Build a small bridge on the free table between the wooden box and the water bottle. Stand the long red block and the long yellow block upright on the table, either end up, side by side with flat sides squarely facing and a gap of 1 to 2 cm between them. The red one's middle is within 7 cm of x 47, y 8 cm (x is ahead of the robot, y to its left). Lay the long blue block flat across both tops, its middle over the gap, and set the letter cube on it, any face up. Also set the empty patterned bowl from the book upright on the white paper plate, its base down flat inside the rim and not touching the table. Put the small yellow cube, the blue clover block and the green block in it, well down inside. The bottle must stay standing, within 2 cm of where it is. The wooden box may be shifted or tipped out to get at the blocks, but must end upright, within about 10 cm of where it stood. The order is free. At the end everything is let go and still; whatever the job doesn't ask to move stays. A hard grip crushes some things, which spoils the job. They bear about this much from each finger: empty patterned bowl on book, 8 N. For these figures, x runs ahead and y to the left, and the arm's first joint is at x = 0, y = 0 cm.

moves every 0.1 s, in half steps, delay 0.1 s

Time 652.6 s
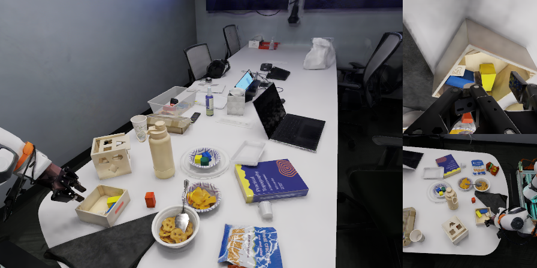C532 R391646389547587518476493597039e337506304

R519506511500504496500
R506500505
R497500501
R495498497
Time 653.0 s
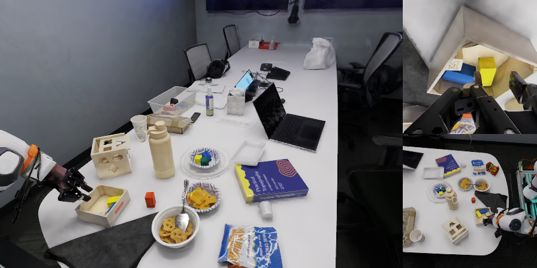C532 R394647390549585518477492597039e335511304

R495498497
R497498497
R497498497
R498498495
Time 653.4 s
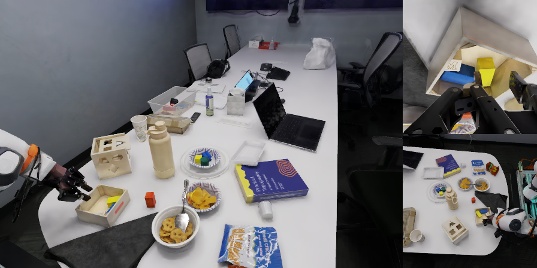C532 R394647391549585518477492597039e335511304

R497498497
R497498497
hold
hold
